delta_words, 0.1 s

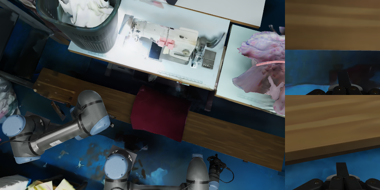R 563 1755 -114, 35 71 62, 88 -1 -48, 0. L -256 1743 136, 19 96 19, 95 -14 -27, 0. Camera 2155, 0 98 20, 100 0 0

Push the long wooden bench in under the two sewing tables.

R left 14 away 7 tipnear 3 ccw 2 tipleft 1 L right 0
